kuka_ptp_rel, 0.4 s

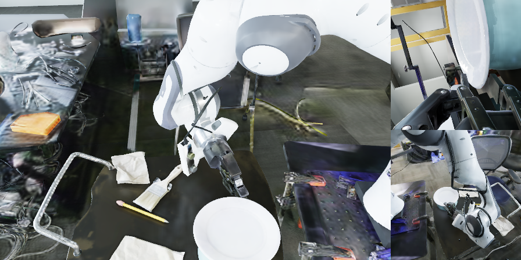R joints 1 66 -34 -102 51 67 92, 332 -50 88, -45 87 -20, -7 -27 -96, 32. Camera 406 464 633, 7 -82 -57, -100 -8 0

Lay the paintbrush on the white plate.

PTP_REL {A1 11.70, A2 -13.76, A3 -11.37, A4 -12.96, A5 -1.11, A6 8.48, A7 0.43}
GRIP(53.9)
